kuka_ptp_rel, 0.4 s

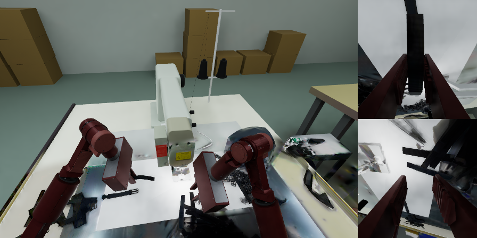R joints 142 -97 -105 -98 21 120 110, 474 -67 110, 19 29 -94, -96 -13 -24, 31. L joints 34 96 -60 -92 -28 118 -138, 538 170 105, 12 -22 -97, 99 7 11, 16. Base. Camera 139 0 689, 81 -1 -59, -1 -100 1

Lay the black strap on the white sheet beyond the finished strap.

R: PTP_REL {A1 1.70, A2 9.76, A3 1.75, A4 -2.53, A5 2.09, A6 6.46, A7 -7.59}
R: GRIP(30.7)
L: PTP_REL {A1 -9.08, A2 -3.32, A3 3.69, A4 17.56, A5 -1.83, A6 0.90, A7 1.42}
L: GRIP(0.0)
SET_base({forward 0.1, left 0.0, turn_left -0.06})
